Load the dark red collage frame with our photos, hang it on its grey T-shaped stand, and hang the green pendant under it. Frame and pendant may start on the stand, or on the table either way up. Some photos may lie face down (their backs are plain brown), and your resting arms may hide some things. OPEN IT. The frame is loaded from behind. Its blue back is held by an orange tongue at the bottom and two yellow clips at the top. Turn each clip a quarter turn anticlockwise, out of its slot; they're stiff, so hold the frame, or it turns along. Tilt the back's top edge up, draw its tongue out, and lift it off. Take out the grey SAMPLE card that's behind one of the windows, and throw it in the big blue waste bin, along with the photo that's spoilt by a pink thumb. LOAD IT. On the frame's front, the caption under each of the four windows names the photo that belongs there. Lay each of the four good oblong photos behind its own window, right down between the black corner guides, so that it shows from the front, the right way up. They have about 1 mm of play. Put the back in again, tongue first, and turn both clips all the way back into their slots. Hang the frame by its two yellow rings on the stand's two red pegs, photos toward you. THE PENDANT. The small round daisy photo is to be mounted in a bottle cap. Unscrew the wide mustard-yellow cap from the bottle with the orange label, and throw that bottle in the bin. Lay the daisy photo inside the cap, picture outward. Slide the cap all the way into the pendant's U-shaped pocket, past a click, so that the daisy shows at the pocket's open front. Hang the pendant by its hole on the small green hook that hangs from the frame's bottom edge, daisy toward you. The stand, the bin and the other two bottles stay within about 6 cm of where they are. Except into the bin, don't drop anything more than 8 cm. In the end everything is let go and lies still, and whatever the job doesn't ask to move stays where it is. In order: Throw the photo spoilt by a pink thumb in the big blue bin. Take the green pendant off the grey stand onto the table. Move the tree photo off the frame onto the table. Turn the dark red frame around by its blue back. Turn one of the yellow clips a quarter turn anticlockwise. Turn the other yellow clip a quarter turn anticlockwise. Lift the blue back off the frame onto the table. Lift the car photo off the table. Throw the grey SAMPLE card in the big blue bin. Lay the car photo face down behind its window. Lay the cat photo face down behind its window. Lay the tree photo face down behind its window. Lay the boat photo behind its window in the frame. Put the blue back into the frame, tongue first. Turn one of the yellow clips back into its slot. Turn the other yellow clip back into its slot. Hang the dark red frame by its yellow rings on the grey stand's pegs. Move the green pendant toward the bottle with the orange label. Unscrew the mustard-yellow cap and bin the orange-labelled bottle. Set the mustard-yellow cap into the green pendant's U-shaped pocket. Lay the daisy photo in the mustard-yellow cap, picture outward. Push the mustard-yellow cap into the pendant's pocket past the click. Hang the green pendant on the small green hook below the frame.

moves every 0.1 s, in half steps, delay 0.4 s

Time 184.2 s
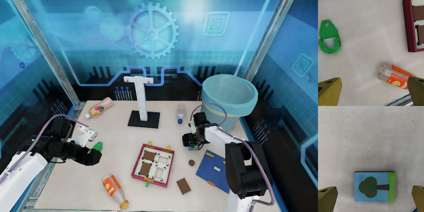C547 R549695363494594535598499518084 L428658326525591533592489462076

R504540480490502498500
R504536480492502497500
R504530480493502498500
R504526480493502498500
